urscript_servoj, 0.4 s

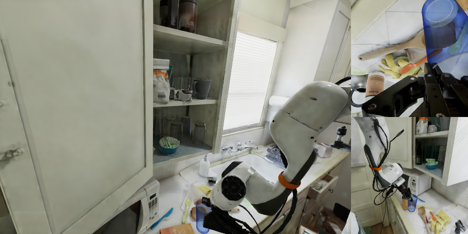R joints -17 1 28 -153 -76 147 142, 430 20 355, 32 -46 -83, 87 49 6, 6. Camera 225 563 943, 64 -72 -26, -74 -67 5
servoj([-0.2895, 0.0169, 0.4908, -2.6763, -1.3260, 2.5728, 2.4723])
rq_move(239)

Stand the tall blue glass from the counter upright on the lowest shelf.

servoj([-0.0787, -0.5406, 0.3146, -2.7776, -0.7139, 2.4773, 1.7738])
rq_move(254)
